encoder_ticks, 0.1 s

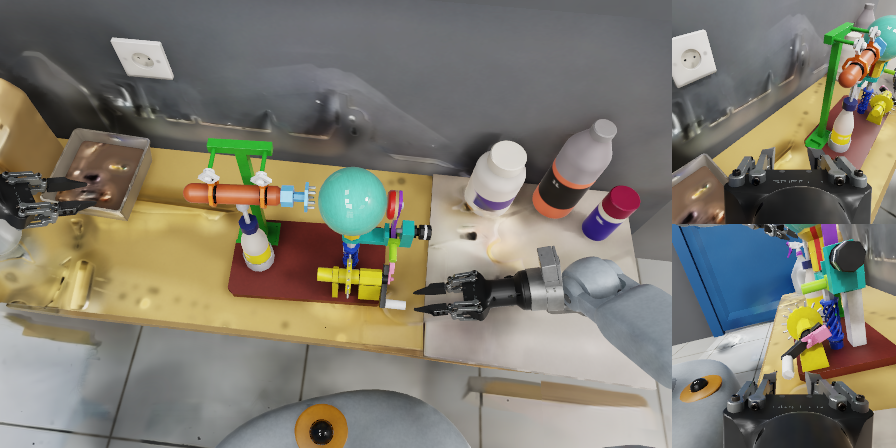R joints -57 24 -15 77 59 17 -64, 363 -227 64, 21 93 -29, 92 -29 -26, 34. L joints -8 -29 47 -61 -51 7 71, 602 295 255, 28 -77 -57, -94 -34 0, 40. Camera 84 -4 991, 45 -10 -89, -23 -97 0
1405,2320,1873,2927,2717,2245,1319,34,1951,1722,2577,1350,1469,2123,2859,40

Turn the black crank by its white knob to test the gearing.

1406,2327,1871,2929,2710,2241,1327,33,1951,1722,2577,1350,1469,2123,2859,40
